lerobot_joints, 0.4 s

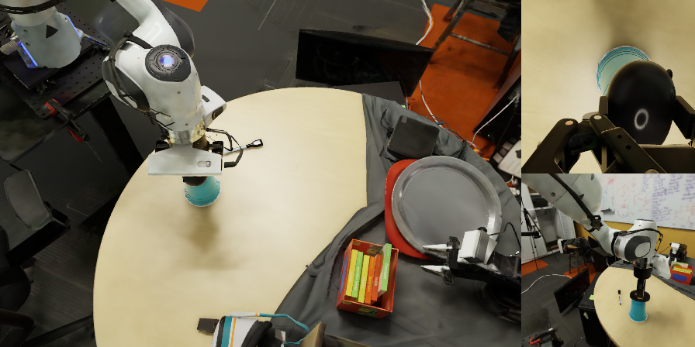R joints -21 29 21 -111 -16 136 -124, 620 -11 135, 0 0 -100, -73 -68 0, 62. Camera 1026 -239 966, -31 34 -89, 73 68 1
{"j1.pos": -21.2, "j2.pos": 29.1, "j3.pos": 21.3, "j4.pos": -111.1, "j5.pos": -16.4, "j6.pos": 136.3, "j7.pos": -123.7, "grip.pos": 70}

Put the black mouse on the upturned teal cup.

{"j1.pos": -21.2, "j2.pos": 29.0, "j3.pos": 21.3, "j4.pos": -111.1, "j5.pos": -16.4, "j6.pos": 136.3, "j7.pos": -123.6, "grip.pos": 95}
